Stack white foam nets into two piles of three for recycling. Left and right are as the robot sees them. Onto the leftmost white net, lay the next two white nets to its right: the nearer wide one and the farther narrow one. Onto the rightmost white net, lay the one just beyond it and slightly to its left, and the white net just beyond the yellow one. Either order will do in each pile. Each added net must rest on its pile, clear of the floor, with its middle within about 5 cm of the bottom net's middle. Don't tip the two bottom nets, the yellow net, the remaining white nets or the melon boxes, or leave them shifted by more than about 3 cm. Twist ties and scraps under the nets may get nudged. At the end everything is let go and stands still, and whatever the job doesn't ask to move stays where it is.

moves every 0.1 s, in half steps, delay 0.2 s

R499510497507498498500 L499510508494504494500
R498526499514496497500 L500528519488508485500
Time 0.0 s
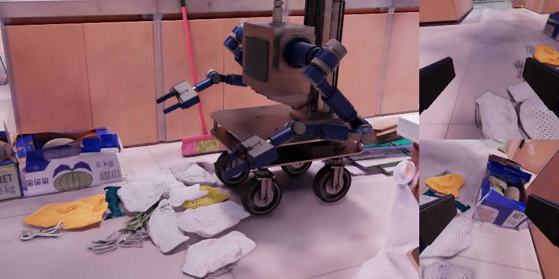C520 R441654783413538470457469585086e570636844 L509655593413537467466505594086e644638641

R496542492526490492496 L499546532476516472495
R496556488536486487495 L498558542467522463495
R494560487541482485494 L498562546462530457494
R494562487546476485495 L498564548458536451495
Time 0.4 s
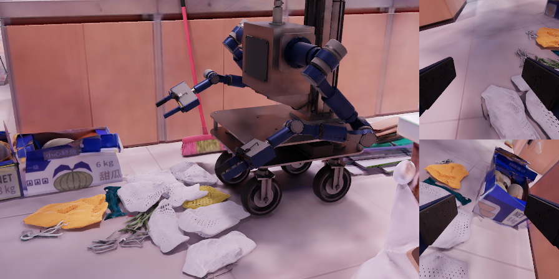C520 R441660780416546470451459577084e564638844 L509661597417546468477523595084e642639637

R495562485547472483493 L497566550456544450493
R494564487547470483494e406512494 L498564548459548449494
R492562487547464481493 L498564548459554447492e409514404
R493562485546462478494 L496562547461558448494
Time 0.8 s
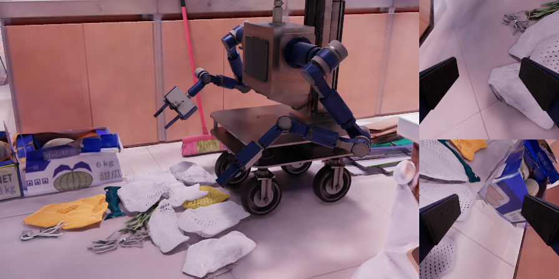C520 R440674776429565474432444548076e546641844 L509674606429565473518554582076e632643621

R493562485543460479492 L498564546465564449492
R493562483540456476493 L496562547469566451494
R493562485537454475493 L498562546473570452493
R493560485534454476494 L498560546476572453494
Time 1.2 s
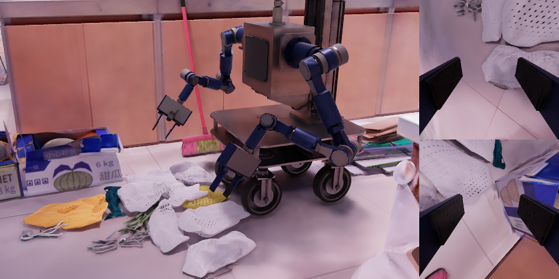C520 R440686773445581480417445510067e526642842 L508686616445581480566557550067e614645605

R495562483530452475493 L497560545483572458492e410490491
R493560483527452473494 L498560548489572460494e421494508
R494560481522454474493 L499560551494570464493
R497560480520456475494 L498560548498568465494
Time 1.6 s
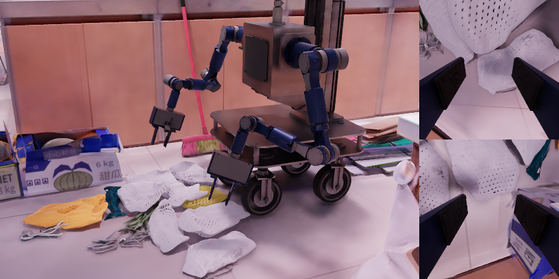C520 R438701770470595490414469459058e505637834 L508702626470595489595528487058e590642597

R497562480515458476494 L498560548501564468494e437500535
R497562480513460475495 L497560550504562472495e447506553
R496554482509472482500 L502556547503544480500
R497546480504482489500 L500546540505528487500
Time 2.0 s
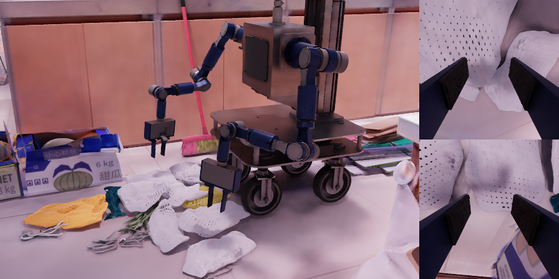C520 R437713767489599497428490432051e493634823 L507712634489599496582507443050e576639599

R500536487503492492500 L501534526503514492500
R503522492 L501520520e512522545
R503512497 L504512512e518522538
R503506499 L508508507
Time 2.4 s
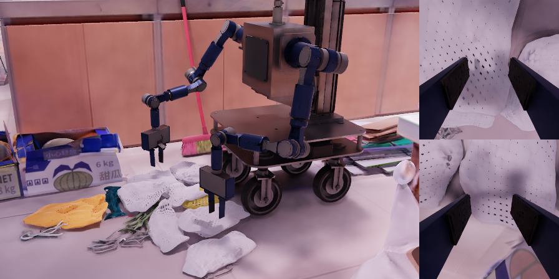C520 R436723763500600500439500421049e488631811 L506723642499600500567500425049e569640606

R503504499 L505504504
R504504499 L505504504
R504504499 L505504504
R504504501 L505504504
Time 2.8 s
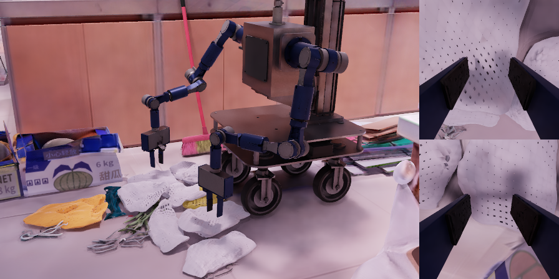C520 R436724763500600500439500421049e488631810 L506723644499600501567501425049e570642611

L503502503
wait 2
R503536497 L503532497
R505570493 L503562492
R507566492 L502560494
R507552492 L501548498e510512527
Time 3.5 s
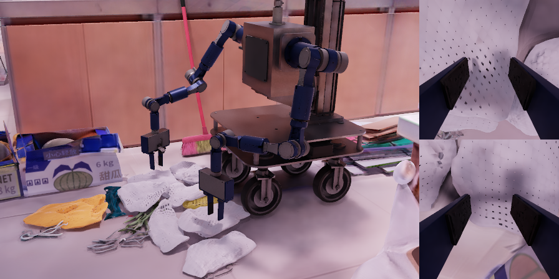C520 R436726763499600500439500421049e488632809 L506726643500600500567501426049e570642611

R504534495 L501530498e511512527
R501518496 L504518501
R501508498500500500460 L502508501500500500460
R500502500500498500460 L499502502500500500460
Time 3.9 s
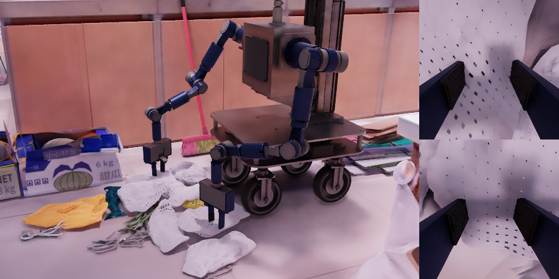C520 R438739762500600501439501421049e489632803 L507737641500600500567500426049e572644615

R500500500500500500475 L497500501500500500475
R500500500500500500486 L500500500500500500486
R500500500500500500487 L500500500500500500487
R500500500500500500487 L500500500500500500487
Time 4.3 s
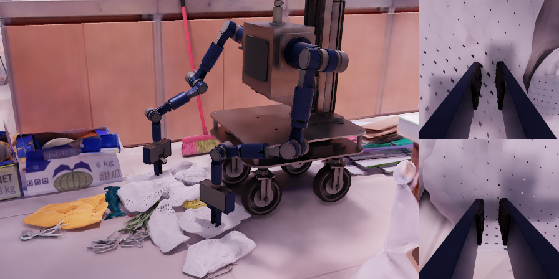C520 R438740761500600500439500420014e489632802 L507738642500600500567500426014e572644616

hold
R500486500 L500488500
R501470503 L500476500
R508448503 L501462492
R509432510 L501450485
R515434516 L502450477
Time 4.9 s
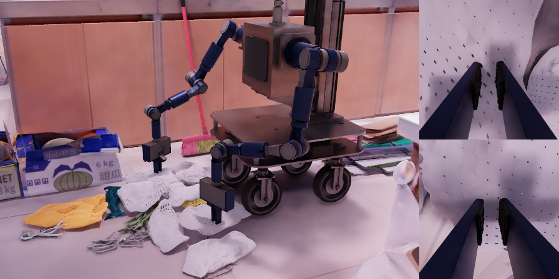C520 R438734761500600500439500421014e489632805 L507735642500600500567500426014e573644615

R520436520 L502452471e510498483
R514466515 L502474482e509500493
R502494505 L501494496
hold
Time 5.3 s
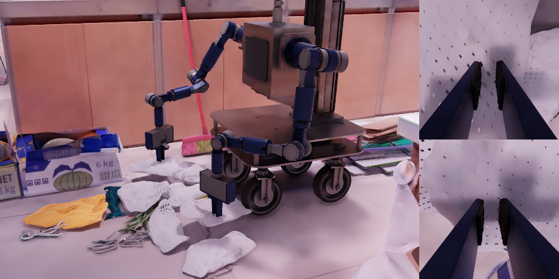C520 R441721764500600500439500420014e491633814 L507724638500600500567501426014e574644611

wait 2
R517490517500496500490 L501496475
R534482536500492500490 L501492449500504500490
R561484566500480500490 L503492408500508500490
R583486589500470500490 L503490378500510500490
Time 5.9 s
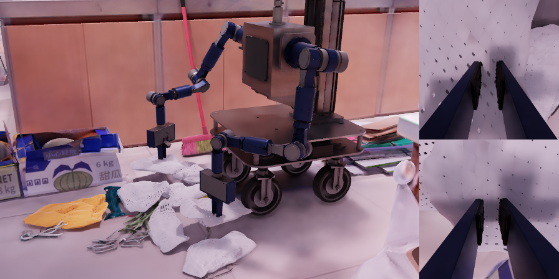C520 R443720765499600500440500420014e491634817 L508724636500600501567501425014e574643610

R590496598500470500490 L503494367498510499490
R588504599500470500490 L502498369500510500490
R573522581503476499490 L501502386500508500490
R556540563503484499490 L501504403
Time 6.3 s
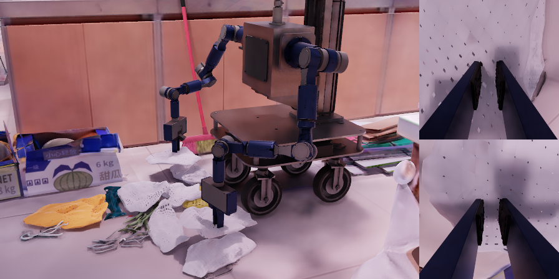C520 R461718784500600499459499409014e501631842 L509722609500600501559501419014e578638595

R525548530500492500490 L501520437
R506554508 L501536468
R501538498 L500530489
R501522498 L501520498
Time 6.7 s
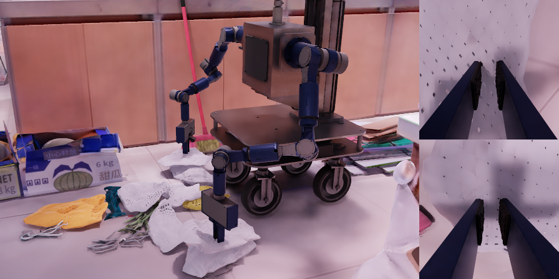C520 R471726795500600500469500405014e508628853 L509725591500600500558500418014e579633588

R500510500500500500526 L500510500499502502526
R500502500500500500526 L498502499499502502526
R500500500500500500511 L500500500500500500511
hold
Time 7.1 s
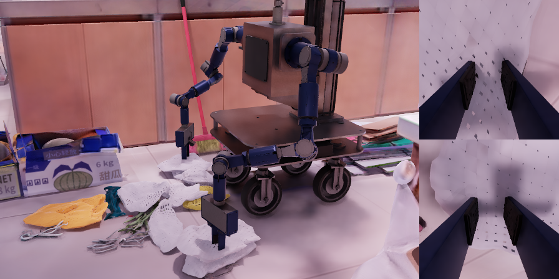C520 R470730795500600500468500405033e509630851 L508729590499600500558500418033e578633589

hold
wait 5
R500478500 L500482500
R501458498 L500464500
R498444463500512500500 L482448515501490503500
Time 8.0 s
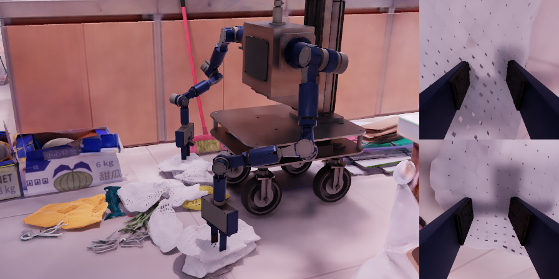C520 R470729795500600500469500405039e509630851 L508728590499600500557501418039e578633589

R493438432500524500500 L463436531500480506500
R488458398499542502500 L443456547500466513500
R487480381500558500500 L424478564502452518500
R491490365498566499500 L419490571506446519500
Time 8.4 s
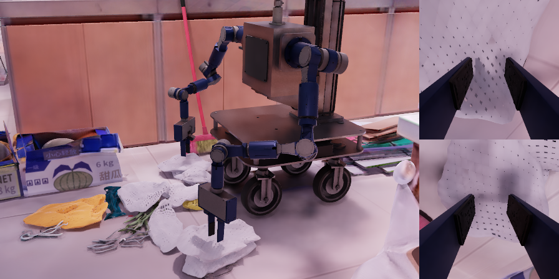C520 R470719785500600500455500411039e506632845 L504718595496600500567502425039e577634590

R490496369498570499500 L421496572508444520500
R490500369497572501505 L421500572510442520500
R489500371499572502505 L419504573513442522500
R491504371498566499500 L421512572514446520500
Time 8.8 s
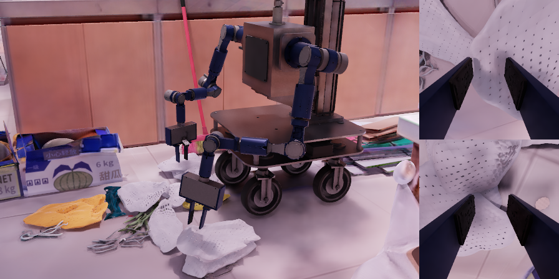C520 R467717758500600500416500445041e506642817 L485715609481598499590517460039e571639603

R491510370498564499500 L423520572515448518500
R494520387500550500500 L436534560514460515500
R494528402498536499500 L449544548510472512500
R496524435498520499500 L468534529506486506500
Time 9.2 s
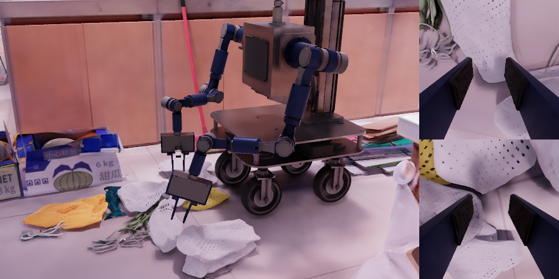C520 R465719732500600500400500493043e508642790 L469719624467594499594533502039e566642620

R498516463 L483522513
R499508485 L492510506
R499502496 L497500503
hold
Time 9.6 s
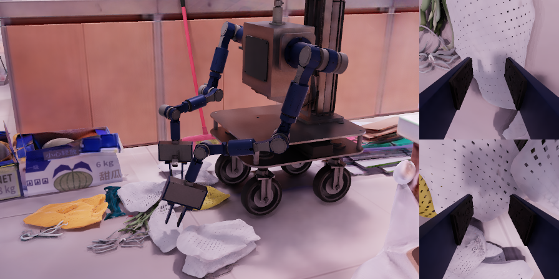C520 R463724720500600500400500506043e507637777 L464726630464593500593536512039e563642626

hold
hold
R499532497 L488524498499500497500
R499564496 L478548496498502495500
R502560494 L475540498
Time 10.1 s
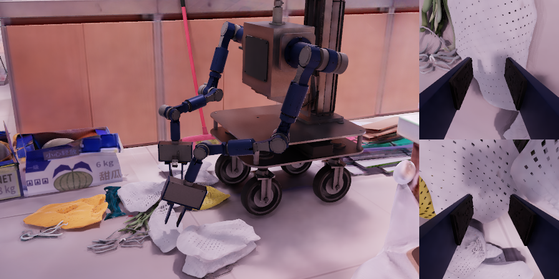C520 R463725720500600500400500506043e507636776 L464728630465594500593535512039e561641627

R499550496 L478532496
R497532497 L484520498
R499518497 L490510499
R501508498500502500476 L496510499500500500480
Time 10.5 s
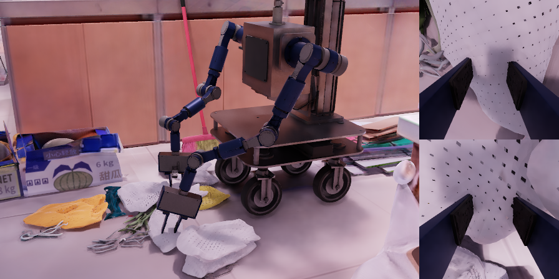C520 R463738719500600500400500507043e504633772 L460737629467594499594533510039e552635628

R501500498500502500476 L497510501500500500480
R500500500500500500472 L497506501502500501474
R500500500500500500478 L498500499502500501478
R500500500500500500487 L500500500500500500481
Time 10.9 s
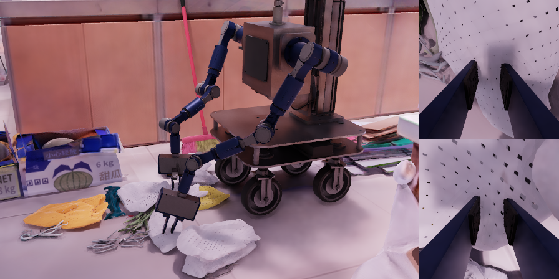C520 R463739719500600500400500507018e503632771 L458738629466594499593534511021e549633629

R500500500500500500487 L500500500500500500481
R500500500500500500487 L500500500500500500481
R500480500 L500480500
R500462500 L500460500
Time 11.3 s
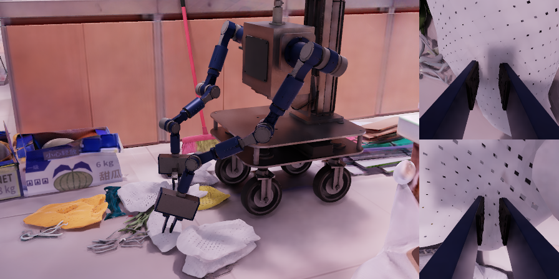C520 R463739719500600500400500507014e503632771 L457738629466594499593534511020e549633628

R500436506 L506432496500500500484
R501416515 L514414490500500500487
R503414522 L522412487500500500487
R501418528 L525416483500500500487
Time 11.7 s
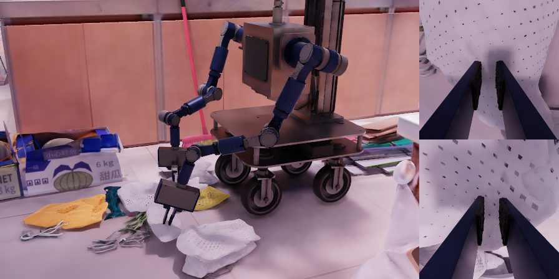C520 R463728719500600499400500507014e506635774 L458726629465594500593534512014e555637627

R500456519 L519458490
R500492506 L505494498
hold
hold
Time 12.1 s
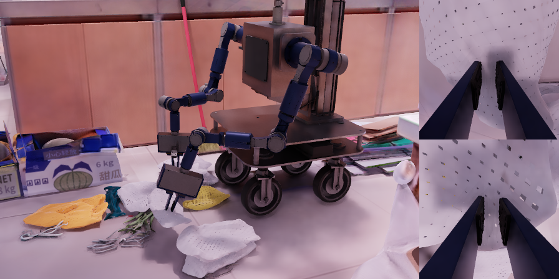C520 R463714723499600499400499507014e508638779 L461712626465594500593535512014e560640624

hold
R500496519 L510494491496508499490
R499490538 L519490481493518495490
R500488570 L536488466490534488490
R500484596 L546482455485550484490
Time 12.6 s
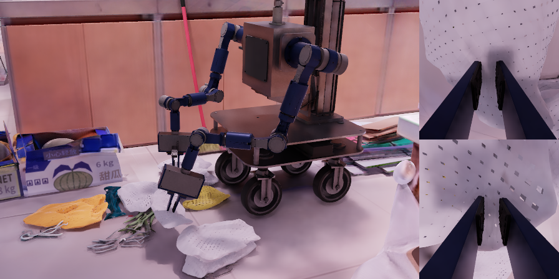C520 R463714726499600499400499507014e508640783 L463712625466594500594534507014e561640622

R501490611 L553484447483562481490
R499494614 L559490442484570479490
R501496617 L559496441488572481490
R501498617 L559498442490574480490
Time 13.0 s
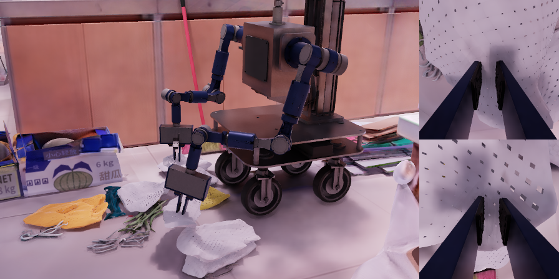C520 R463711746500600499400500507014e511644798 L475710616479598501591520463014e562637610

R501502617 L559498441492572480490
R500502619 L558500440494568481490
R501504611 L554506445497558484490
R501506604 L550508450501548485490
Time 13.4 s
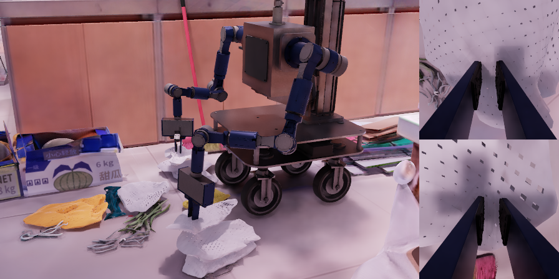C520 R463711768500600499400500507014e515646816 L485709606492600502562506422014e563631597

R501514587 L536522464501526492490
R500522570 L520534480
R499532538 L510536491
R500540511 L503532499
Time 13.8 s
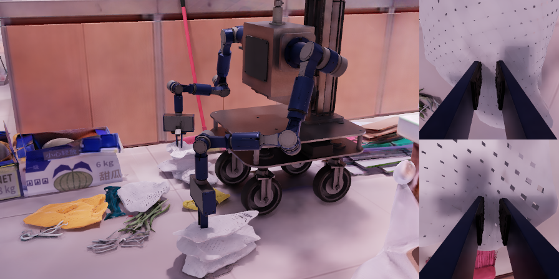C520 R463713791500600499400500507014e520644833 L495712594502600501532501405014e564626588

R502530501 L499520502e495494496
R500518500 L500512500e496490492
R498508499500500500526 L498504499500498500526
R500502500500500500526 L498500499500498500526
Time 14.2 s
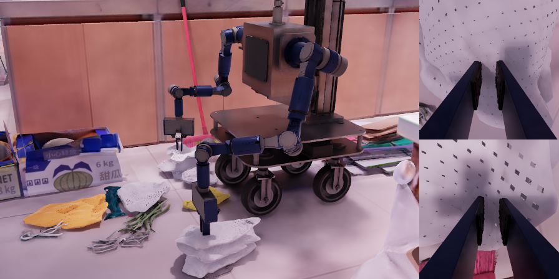C520 R463720795500600500400500507014e522644835 L497719595503600502531501405014e565627589

R500500500500500500511 L500500500500500500511
hold
hold
hold
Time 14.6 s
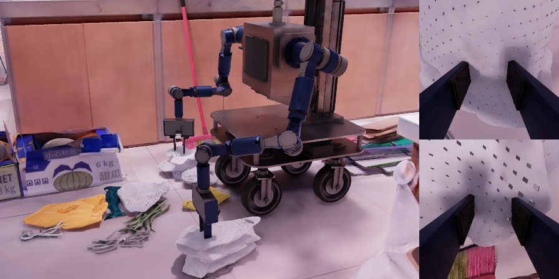C520 R463720795500600500400500507039e522644835 L497719595503600502532501405039e564627588

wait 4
R500482500 L500482500
R500464500 L500464500
R500436500500500500505 L500436500500500500505
R500412500500500500505 L500414500500500500505
R498400499500498500524 L499402497500500500524
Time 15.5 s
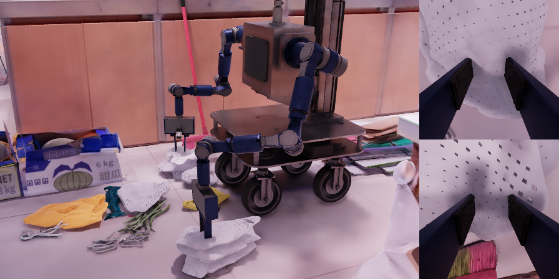C520 R464715794501600500400501507041e521643836 L497714594503600502532500405040e565625587

R497398501500500500523 L499398497500500500523
R497408501499500502522 L499408497499500502522
R498420499499500502516 L501418498499500502516
R500444500502500501508 L500444500500500500508
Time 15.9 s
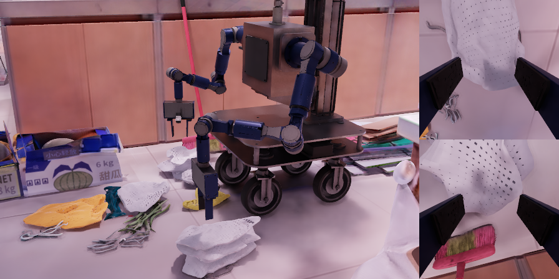C520 R464694795501600500400501507072e514641838 L497693594503600502532501405071e565620581

R498466499 L498466499
R500486500 L500484500
hold
hold
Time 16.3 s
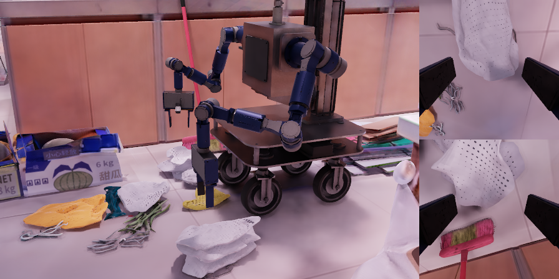C520 R463684795500600500400500507086e509639837 L497683594503600502532501405085e563617579

hold
hold
hold
hold
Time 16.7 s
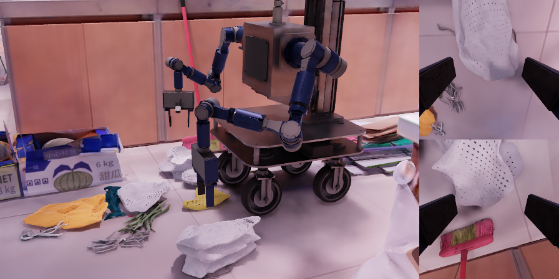C520 R463684795500600500400500507086e509639837 L497682594503600502532501405085e564616579

hold
hold
hold
hold
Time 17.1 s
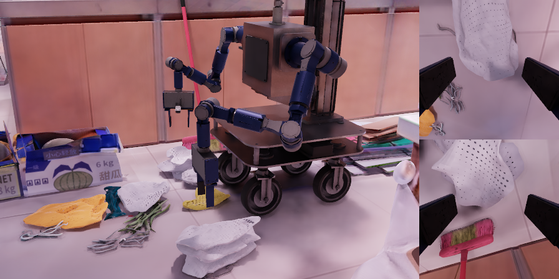C520 R463684795500600500400500507086e509639837 L497682594503600502532501405085e564616579

hold
hold
hold
hold
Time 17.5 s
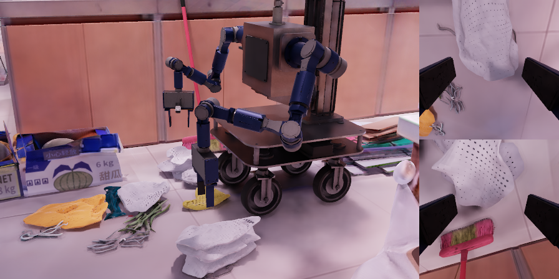C520 R463684795500600500400500507086e509639837 L497682594503600502532501405085e564616579

done
